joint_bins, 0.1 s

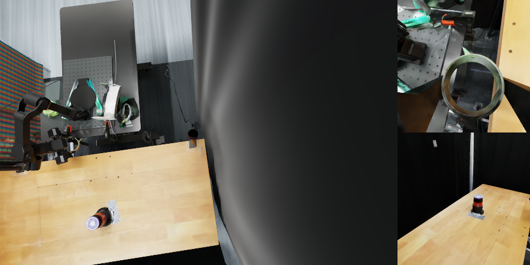R joints -26 92 60 -81 -17 -131, 181 -35 91, -21 43 -88, 97 22 -13, 79. Camera 355 656 1259, -16 1 -99, 7 100 0

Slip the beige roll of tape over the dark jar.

138 130 142 138 131 163 113
